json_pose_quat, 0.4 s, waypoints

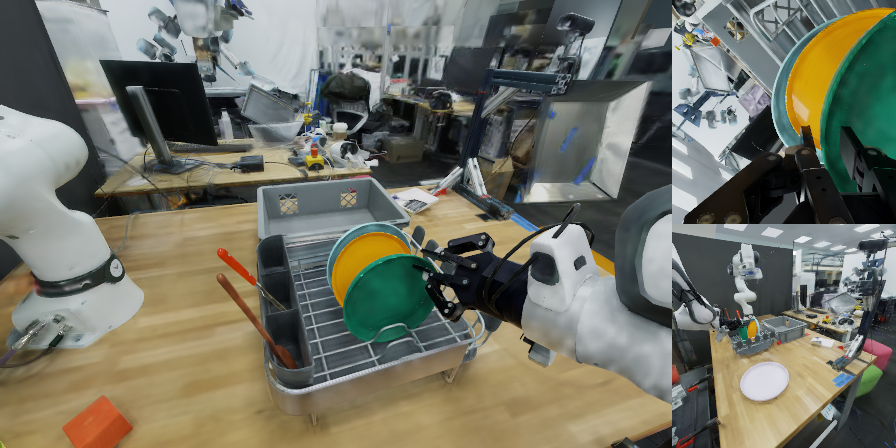R 466 335 200, 91 23 -35, -42 63 -65, 25. Camera 180 578 496, 80 -24 -54, -28 -96 2
{"arm": {"position": [0.466, 0.335, 0.200], "rotation": [0.549, -0.403, 0.717, -0.146], "gripper": 0.025}}

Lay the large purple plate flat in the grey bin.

{"arm": {"position": [0.464, 0.333, 0.200], "rotation": [0.549, -0.402, 0.718, -0.146], "gripper": 0.026}}
